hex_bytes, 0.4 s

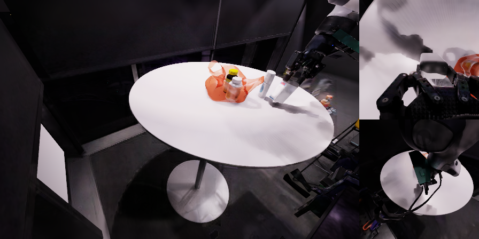R 462 228 550, -32 94 -10, -94 -33 -6, 60. Camera 332, 2 62 78, 100 -3 0

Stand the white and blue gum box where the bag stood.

9339C98C96E582C78CC70
